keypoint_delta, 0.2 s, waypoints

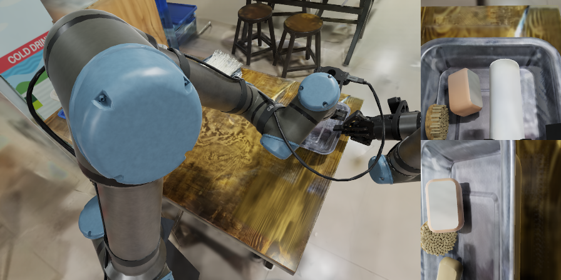R 327 697 541, -69 54 48, 45 84 -30, 11. L 257 606 540, 33 78 53, 85 0 -53, 18. Camera 743, -11 78 61, 99 14 0

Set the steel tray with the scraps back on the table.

R494517506505507497495489503 L498502504485500510515500490
